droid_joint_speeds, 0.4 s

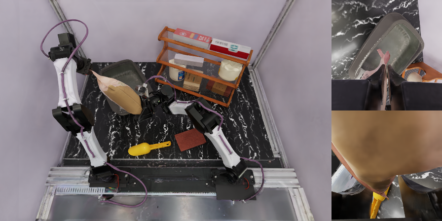R joints 42 144 97 67 -84 53, 260 168 136, -59 80 4, 66 51 -55, 41. L joints 14 116 133 -75 -5 -58, 456 409 269, 50 22 -84, 85 -33 42, 6. Camera -174 4 948, 51 2 -86, 1 -100 -2

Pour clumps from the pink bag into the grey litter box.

[-0.05, -0.10, 0.00, -0.01, -0.07, 0.18, 0.57, 0.01, 0.13, 0.12, -0.12, 0.07, -0.06, 1.00]
